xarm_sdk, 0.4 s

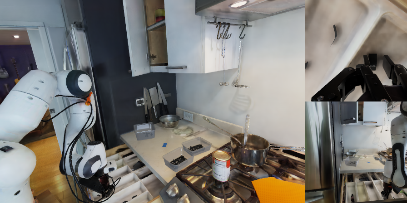R 344 112 -133, 0 0 -100, -19 98 0, 28. Camera 6 -579 580, 75 62 -25, 62 -78 -9
arm.set_servo_cartesian([344.4, 112.3, -133.3, 180.0, 0.1, -168.9])
arm.set_gripper_position(275)

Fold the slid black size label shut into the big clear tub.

arm.set_servo_cartesian([346.6, 114.1, -125.6, 179.7, 0.3, -138.1])
arm.set_gripper_position(299)
